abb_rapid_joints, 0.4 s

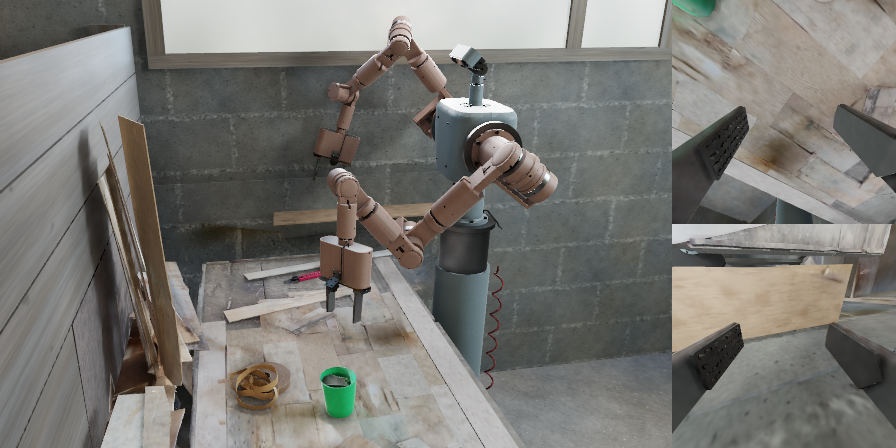R joints 48 107 60 102 -121 -42 34, 418 -400 249, 29 1 -96, 96 2 29, 82. L joints -128 -106 90 -102 24 137 -32, 444 412 130, 3 5 -100, 66 -75 -2, 82. Camera 600 1777 870, -9 -93 -34, -100 10 0
T_ROB_R: MoveAbsJ [47.6,106.9,59.6,102.3,-120.5,-41.5,34.4], vmax, fine, tool0;
T_ROB_R: g_MoveTo 82.0;
T_ROB_L: MoveAbsJ [-128.1,-106.3,89.8,-101.7,24.0,137.1,-32.2], vmax, fine, tool0;
T_ROB_L: g_MoveTo 82.0;

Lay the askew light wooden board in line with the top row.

T_ROB_L: MoveAbsJ [-126.1,-108.2,105.4,-96.4,18.9,130.8,-45.1], vmax, fine, tool0;
